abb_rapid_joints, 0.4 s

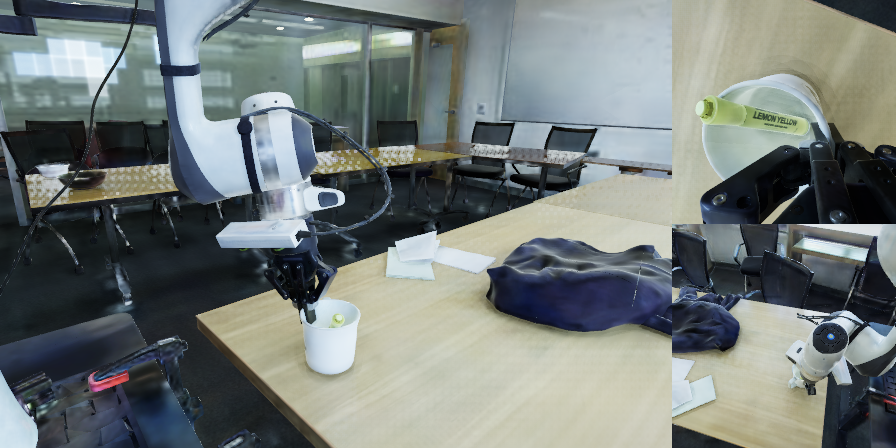R joints 15 28 -3 -142 -46 167 34, 434 107 74, 8 -17 -98, -38 91 -19, 7. Camera 99 -389 413, 59 75 -29, 79 -62 1
MoveAbsJ [15.4,27.5,-2.9,-141.7,-45.9,166.9,33.8], vmax, fine, tool0;
g_MoveTo 6.6;

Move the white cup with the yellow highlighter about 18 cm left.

MoveAbsJ [13.5,22.4,1.4,-143.4,-41.7,163.0,30.9], vmax, fine, tool0;
g_MoveTo 0.2;
